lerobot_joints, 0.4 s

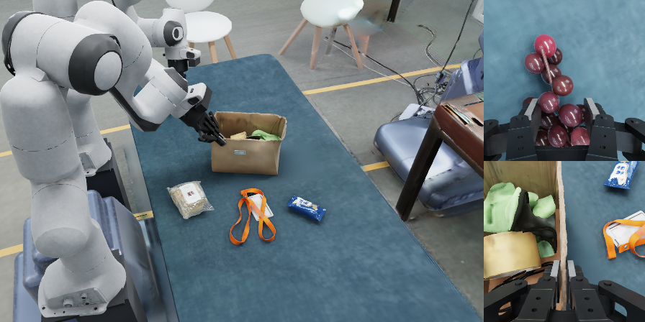R joints 2 7 44 -140 -71 136 81, 424 45 149, 59 -26 -76, -40 -92 1, 6. L joints 23 14 10 -141 -25 135 31, 361 436 48, -9 -37 -93, -37 -85 38, 38. Camera 207 -906 1020, 20 68 -70, 96 -29 0
{"right_j1.pos": 1.5, "right_j2.pos": 6.8, "right_j3.pos": 44.3, "right_j4.pos": -139.9, "right_j5.pos": -71.4, "right_j6.pos": 135.5, "right_j7.pos": 81.1, "right_grip.pos": 6, "left_j1.pos": 23.2, "left_j2.pos": 13.9, "left_j3.pos": 10.2, "left_j4.pos": -140.5, "left_j5.pos": -24.6, "left_j6.pos": 134.6, "left_j7.pos": 31.2, "left_grip.pos": 45}

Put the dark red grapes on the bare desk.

{"right_j1.pos": 1.5, "right_j2.pos": 6.8, "right_j3.pos": 44.3, "right_j4.pos": -139.9, "right_j5.pos": -71.4, "right_j6.pos": 135.5, "right_j7.pos": 81.1, "right_grip.pos": 0, "left_j1.pos": 23.5, "left_j2.pos": 13.6, "left_j3.pos": 9.9, "left_j4.pos": -140.3, "left_j5.pos": -24.8, "left_j6.pos": 134.3, "left_j7.pos": 31.4, "left_grip.pos": 0}
